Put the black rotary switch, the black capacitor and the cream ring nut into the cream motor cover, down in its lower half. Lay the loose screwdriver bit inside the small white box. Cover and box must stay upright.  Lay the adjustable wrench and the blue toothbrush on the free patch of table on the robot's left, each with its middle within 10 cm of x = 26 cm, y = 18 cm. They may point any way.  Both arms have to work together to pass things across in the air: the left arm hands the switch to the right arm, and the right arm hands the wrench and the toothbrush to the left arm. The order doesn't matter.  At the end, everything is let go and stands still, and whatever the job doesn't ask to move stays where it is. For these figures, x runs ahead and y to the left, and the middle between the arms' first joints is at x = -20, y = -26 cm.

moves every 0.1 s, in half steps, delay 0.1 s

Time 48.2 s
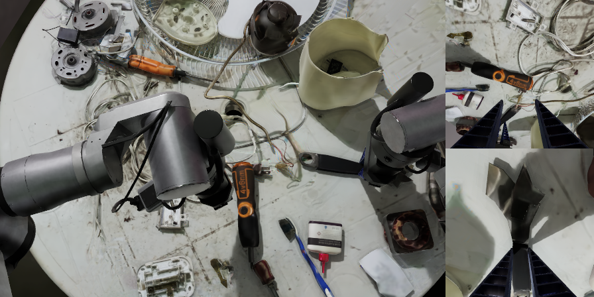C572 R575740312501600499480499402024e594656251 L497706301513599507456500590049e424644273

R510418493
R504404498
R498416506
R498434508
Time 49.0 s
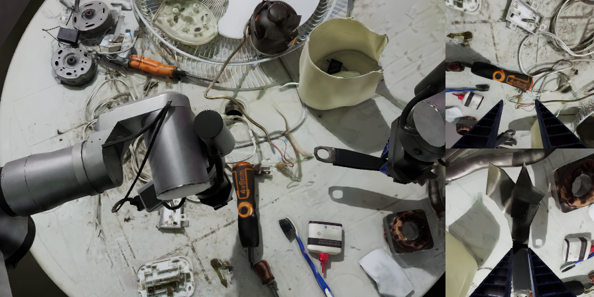C572 R577719311501600500480500402024e601649250 L497706301513599507456500590049e424644273

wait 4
R478498499500494500490
R454498499500486502490
R440502499498482504490
R444502497498482504490
R444500497500484502490
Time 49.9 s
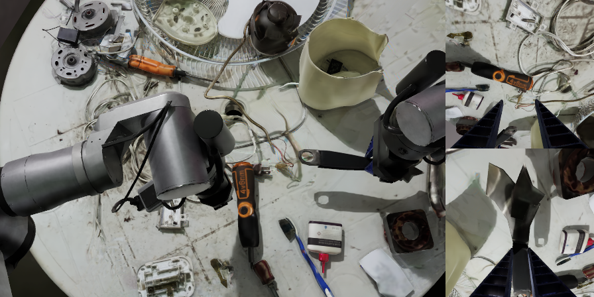C572 R567718311498600500490499400024e598649252 L497706301513599507456500590049e424644273

R444500495500484502490e485490517
R444500497498482504490e483488519
R450500499498482502490
R444502497500484502490
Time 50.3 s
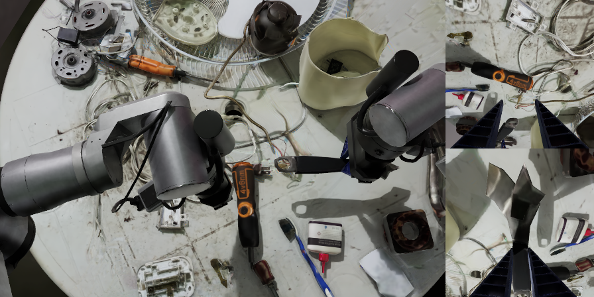C572 R555718310496600499502499400024e594649256 L497706301513599507456500590049e424644273

R444502495500484502490
R446500497500484504490
R446500499500482504490
R446502497498482502490e471490520
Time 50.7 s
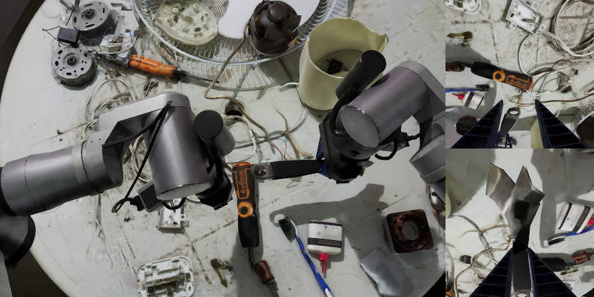C572 R544718310493600499514499401024e588649259 L497706301513599507456500590049e424644273

R444502497498484502490e471488522
R446500499500484502490
R444500497500484504490
R444500497500484504490
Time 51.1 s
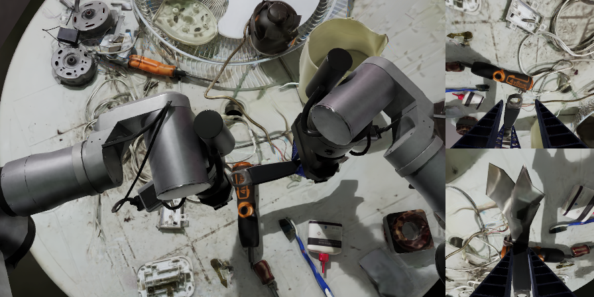C572 R532717309491600497525499403024e582648263 L497706301513599507456500590049e424644273

R446502497498484502490
R444500497498482502490
R446500495500482504490
R450494495500486502490
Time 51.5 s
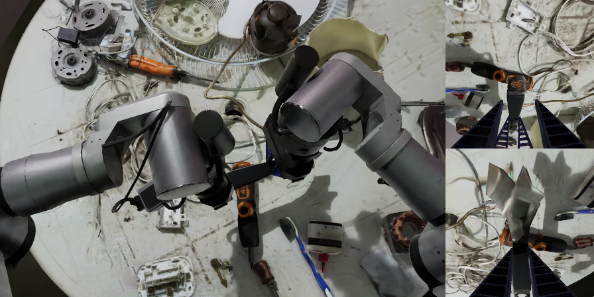C572 R522717309490599496536500407024e575648265 L497706301513599507456500590049e424644273

R450490493498488502490
R456484492500490502490
R468484492500494500490e482480509
R482492495e490482509
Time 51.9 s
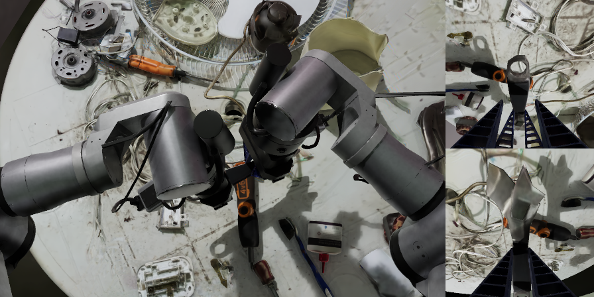C572 R511714307488599494543500410024e568646267 L497706301513599507456500590049e424644273

R484484495
R477472489
R479470491
R488476497
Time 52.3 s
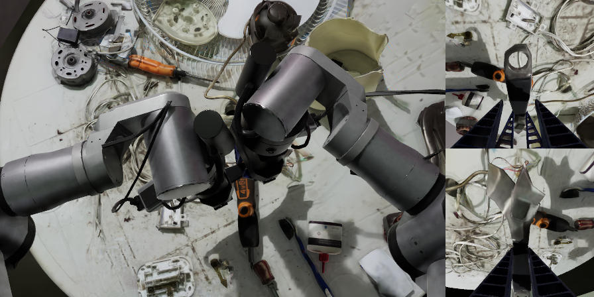C572 R508710306489599494543500410024e567643269 L497706301513599507456500590049e424644273

R496488498
R498496500
hold
hold
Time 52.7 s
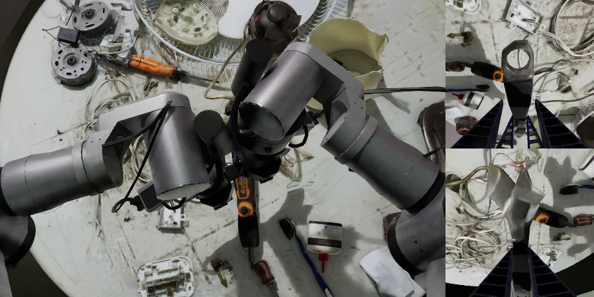C572 R507707306489599494543500410024e566642269 L497706301513599507456500590049e424644273

L500500500500498500460
L500500500500498500460
L500500500500500500465
L500500500500500500470
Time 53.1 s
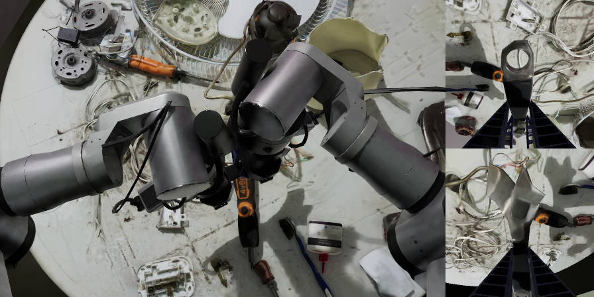C572 R507707306489599494543500410024e566642269 L497706301513599507456500590031e424644273

L500500500500500500470
L500500500500500500470
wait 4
R500500500500498500522
R500500500500498500522
R500500500500500500517
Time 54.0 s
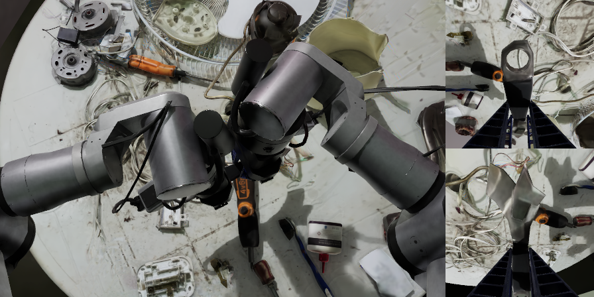C572 R507707306489599494544500410042e566642269 L497706301513599507456500590031e424644273

hold
hold
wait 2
R512482505
R525464511
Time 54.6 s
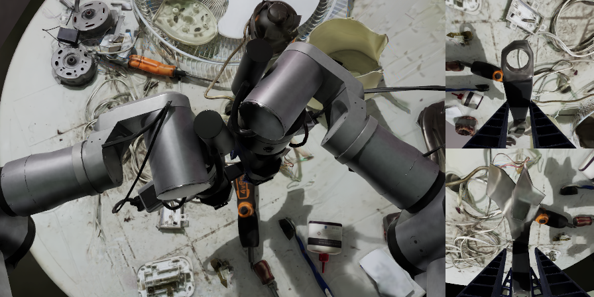C572 R508706306489599494544499410044e567641269 L497706301513599507456500590031e423644272

R529454516 L478500501500492500490
R527456515 L456502502502486498490
R528480496502488500486 L446502505502482498490
R529502476502476500486e542484494 L448502505502482500490
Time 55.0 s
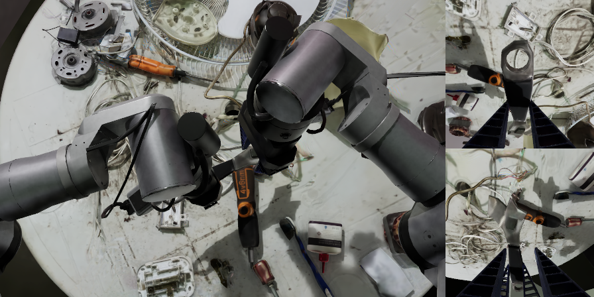C572 R514698308489599495547501412038e571637269 L489707302513599509448500585031e418644270

R530516458502470500492e547488489 L450502507504482498490
R536520460504468496500 L450502507504482498490
R530522454502466498500 L448502507502482500490
R530522454502466498500 L449502511502482498490
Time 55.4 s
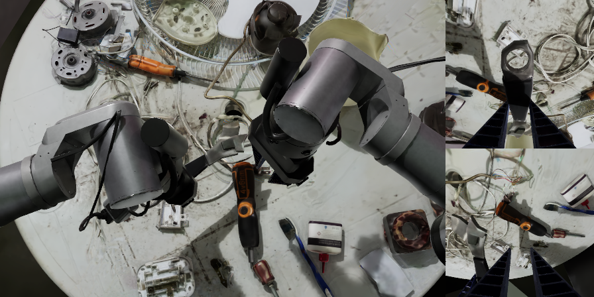C572 R519701301490599494564502423030e578636267 L480707303512599512438498579031e410643265

R532522454502466498500 L449502511502482498490
R532522454502466498500e539494484 L449502511502482500490
R534522454502468498500e539490484 L451502511502482498490
R534522454504468498500 L449504513504482498490
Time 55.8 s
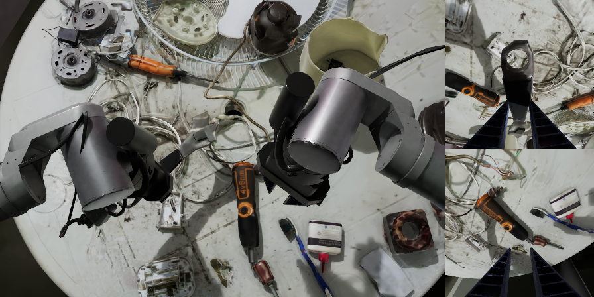C572 R526705291493600494583503444030e587637264 L467708305511598515427498568031e401642259

R529522452504466500500 L449504511504482500490e472504471
R532522454502466498500 L449504511502482500490e474504471
R532522454502466498500 L449502511502480498490
R532522454502466498500 L449502513502480498490
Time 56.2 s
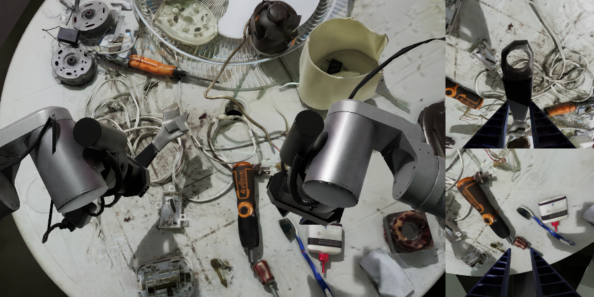C572 R532709282495600495594504467030e593637260 L456709308510598518418498558031e395641254

R530522454502468498500 L449504513502482500490
R530522454502468498500 L447504513502482500490
R532524454502466498500 L447504513502480498490
R530526454502466500500 L447502513502480498490
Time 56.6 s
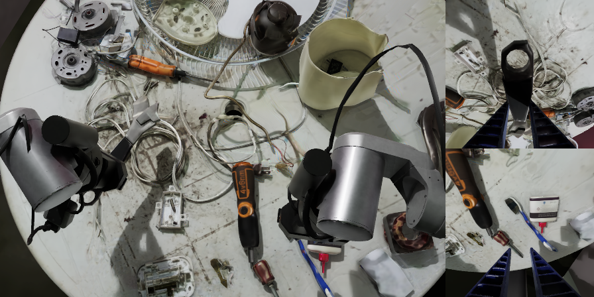C572 R538713273497600496600503491030e599638256 L446710310508598520412497547031e391638249

R528528456502466500500 L447504511502482500490
R528530456502464498500 L447504511502480500490
R526534459502464498500 L447504511502480498490e485500475
R526536461502466498500 L447502513504482498490e487502477
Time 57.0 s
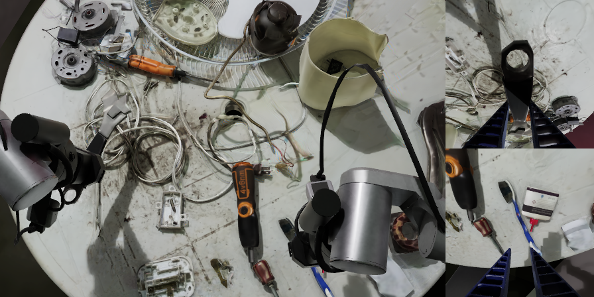C572 R543719265498600498598502518030e604639251 L435711312506597522406498534031e387636244

R522534467502472498500 L445504513504480500490
R516532471502476498500 L445506513502480500490
R513528477500478500500 L447510513502480500490
R513524479500482500500 L447512513502480500490
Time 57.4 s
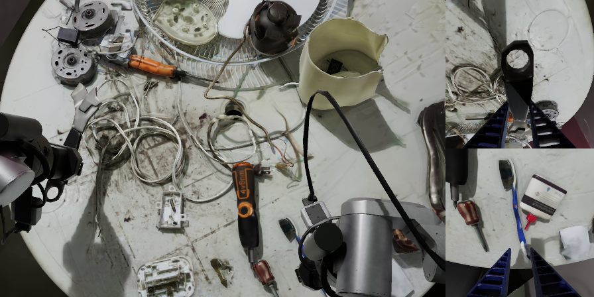C572 R547726260499600500593501537030e606641248 L424713314503597524402498521031e385636240

R511520485500488498500 L449516511502480500490
R507518484500488498500 L449518511504478500490
R505514490500490500500 L450524509504478498490
R503512488498492500500 L450526509502480498490
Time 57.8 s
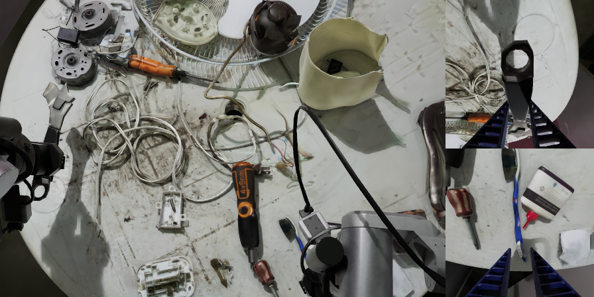C572 R548728258500600501590500544030e607642247 L415716316501597526400499508031e384636238

R506510492500494500500 L454530506502480500490
R506510492500494500500 L462534506502480500490
R506508494500494500500 L470534504502484500490
R504508494 L474530503502486500490e504526494
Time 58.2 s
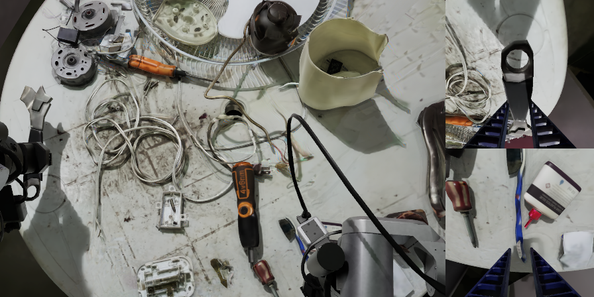C572 R549730257499600501588500548030e607643246 L406723317497596527400499494031e384638236

R504506494 L486516501500492500490e502520496
R502502496 L488512501500492500490
L486512505502492500490
L490512503
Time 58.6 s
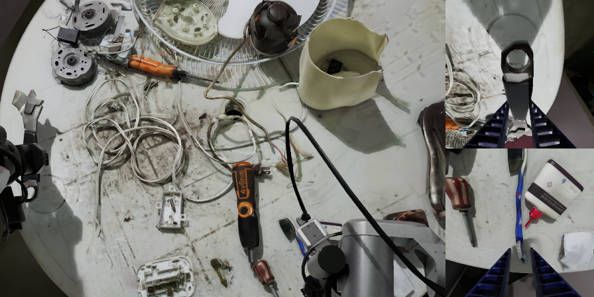C572 R549731256499600501587500549030e608643246 L403727318496596528401499487031e385642235

L492510500502496500490
L492512502502494500490
L494510500
L494506500
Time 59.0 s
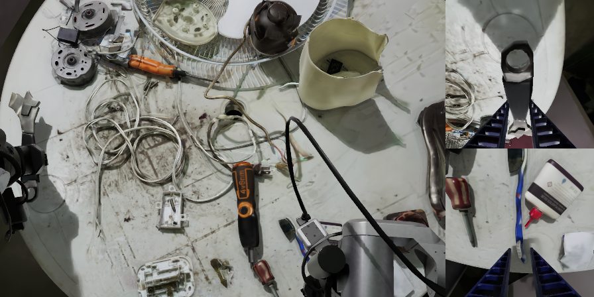C572 R549731256499600501587500549030e608643246 L402729318495596528401500484031e385643235

L494506502500496500490
L494506502
L496506502
L494506502502498500490
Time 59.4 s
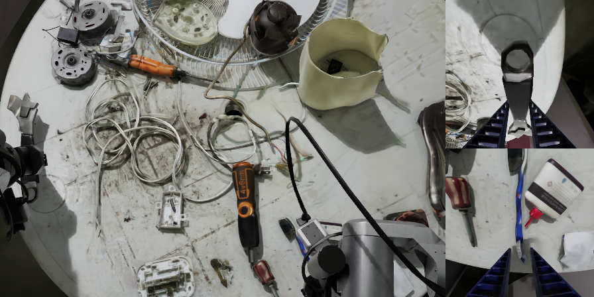C572 R549731256499600501587500549030e608643246 L401731318495596528402500482031e385644235

L496504502
L496506500500496500490
L498502502
hold
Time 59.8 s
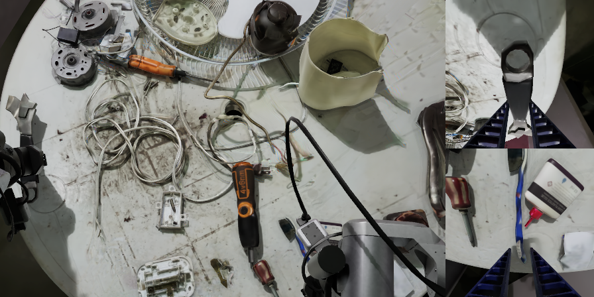C572 R549731256499600501587500549030e608643246 L400732318495596528402500481031e385645235

hold
hold
R500522498 L498520502
R500544494 L498542500
R500546492 L502544496
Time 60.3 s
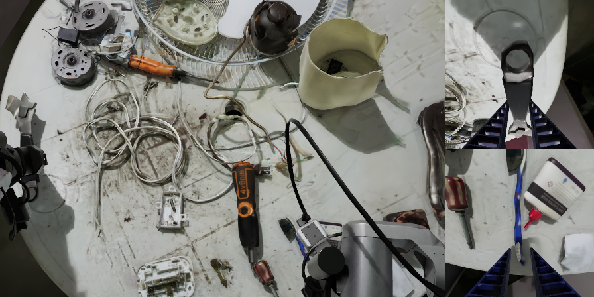C572 R549735256499600501587500549030e607645245 L400735318494596529402500480031e386647235

R500536494 L500534498
R498526498 L498524500
R496520498 L498520498
R498510500500500500470 L498510500500500500518
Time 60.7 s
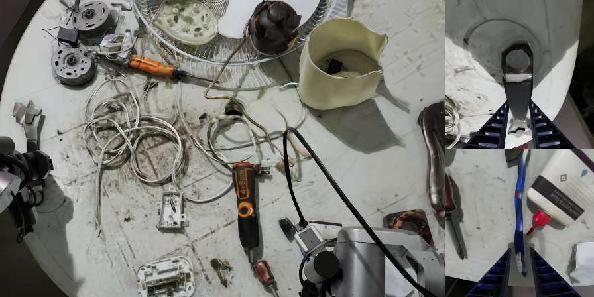C572 R549741255499600501587500549030e606648245 L400741318494596528402500480031e387650236

R498502500500498500470 L500504500500500500518
R498500502500498500484 L500500500500502500514
R498500502500500500487
R498500502500500500487
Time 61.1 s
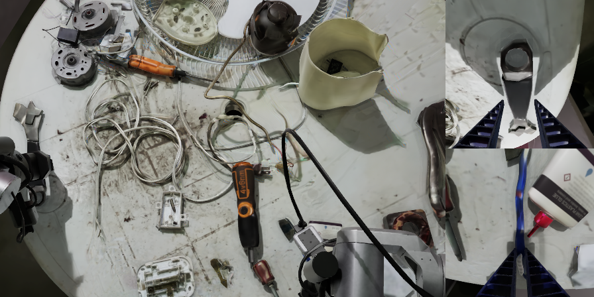C572 R549741255499600501587500549014e606648245 L400741318494596528402500481047e387650236

R498500502500500500487
hold
R498482502 L500482498
R498464502 L500462498
R498444506 L500434496
R500434504 L502418492
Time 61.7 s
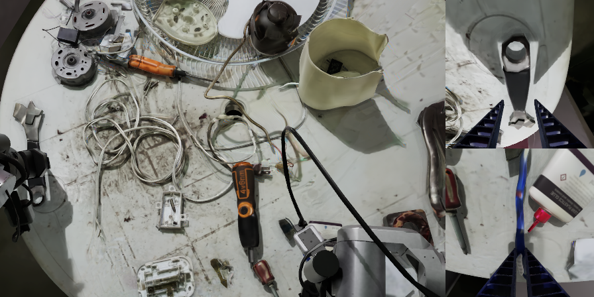C572 R549735254500600499587500549014e607646245 L400734317495596528402500481047e386646235

R498432506e510474499 L502410492e481458485
R498432506e508478500 L503412490e485460485
R498442506 L504430494
R498452506 L500446496
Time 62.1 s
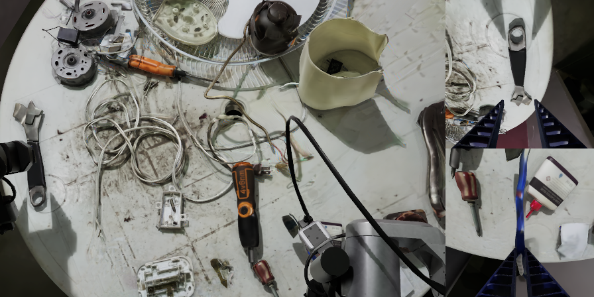C572 R549722254500600500587501550014e608640246 L399716316494596529402500481047e382637232

R498474504 L502474494
R500492504 L500492498
R502498502 L502502496
hold
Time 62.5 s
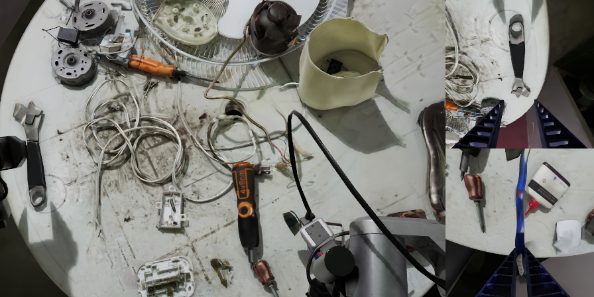C572 R549719255500600500587500550014e609638246 L400712316494596529402500481047e382634232

hold
hold
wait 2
R487488517500512500490 L520488495498506500486
R474476531498524500490 L538476492498510502486
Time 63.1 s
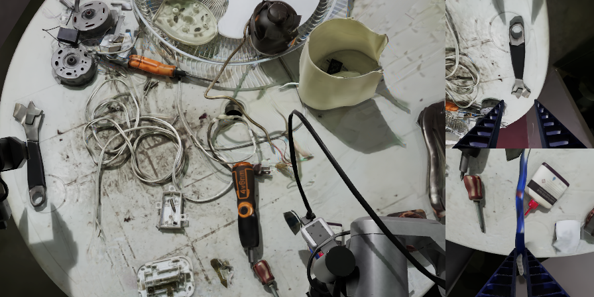C572 R549718255500600500589500546014e608638247 L401712314495596527402500482041e382633232

R466472542498528502490 L546468494500514502493
R468474542498528500490 L546468494500516500500
R468476542498526500490 L546466494500516500500
R466478542496526500490 L546466494500514502500
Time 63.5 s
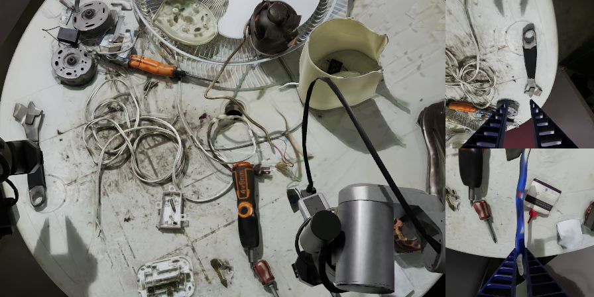C572 R542713264499600498596501527014e602637253 L411706312497596527400499492034e382631233

R466482542496528500490 L548468491498514502500
R466482542498528502490e469482528 L550472491498516500500
R466486542498528500490e469478526 L552474493500516500500
R468490544498528500490 L550474491500516500500
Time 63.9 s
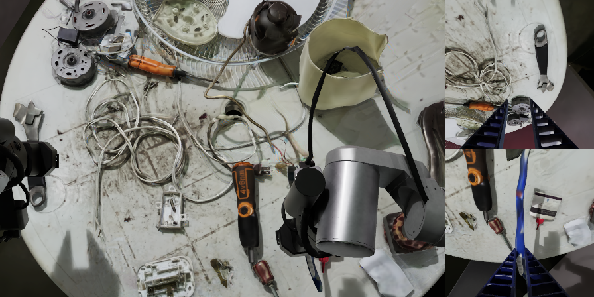C572 R535709272498600496600502505014e596636259 L420700310499597525400498503034e383631236

R466492542496528500490 L551478489498514500500
R464494542496528500490 L552482491498514500500e513522523
R462496542496526500490 L556484491498516500500e515524525
R466498542496528500490 L554482493500516500500
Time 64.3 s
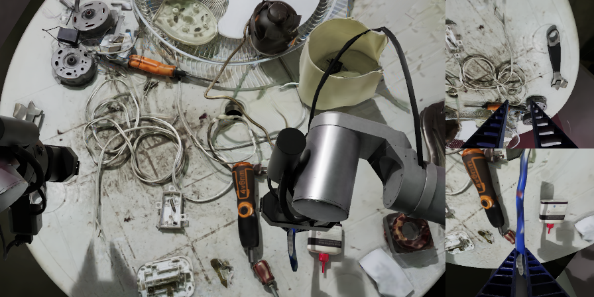C572 R529708280497600494599502487014e589635263 L430697308501597523401498511034e385633240

R466498544498528500490e463490520 L554486491500516500500
R464498544498528500490e461488518 L555490489498516500500
R466502542496526500490 L555494489498514500500
R466502540496526500490 L555494489500514500500
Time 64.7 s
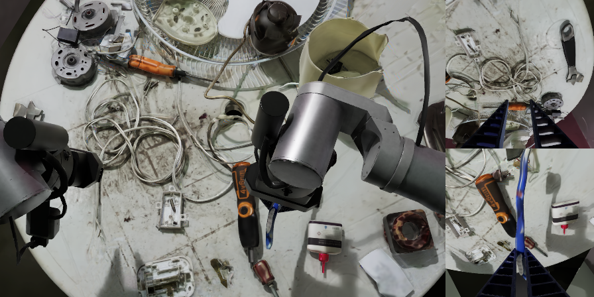C572 R520707290495600492594502465014e580634267 L442695305504598521403499523034e389636246

R466502542496528500490 L555496489500516500500
R466500540496526500490 L554496491500516502500
R470500536498524500490 L554498491498514502500
R474500531498520500490 L555498489498514500500e526494533
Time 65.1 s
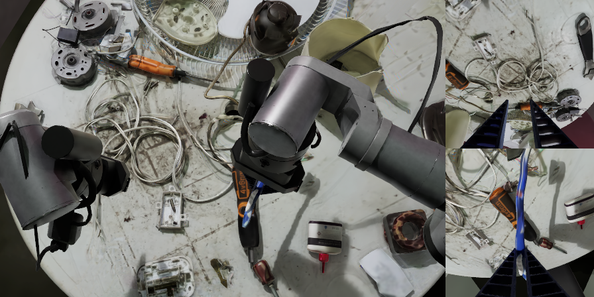C572 R515708297494599491586501449014e572634269 L452694302505598520406498533034e393639252

R477500525498516500490 L554498491500514500500e524488531
R481500521498514500490 L553498489500514500500
R483500517498512502490 L555498489498514500500
R485498515498510502490 L553498489498514502500
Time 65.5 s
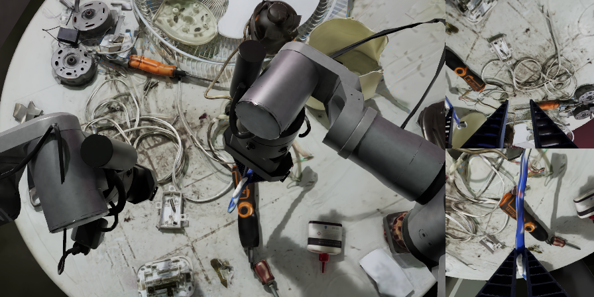C572 R510708303492599490579500438014e566634271 L465694299507598517410499544034e400639259

R489498513500508500490 L554498491500514500500e534488532
R489498511500506500490 L554498491500514500500e532482528
R490500509 L552498491498514502500
R492500506500504500490 L553500489498514500500
